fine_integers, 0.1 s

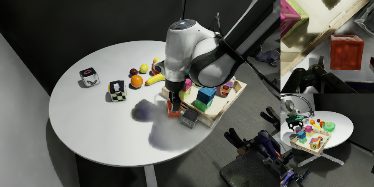R 485 262 57, 0 -1 -100, -89 45 0, 80. Camera 163 535 554, 65 -26 -71, -44 -90 -8
48482,26220,5699,16439,-26701,65,8012

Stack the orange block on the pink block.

48717,26454,4298,16399,-26727,19,8019
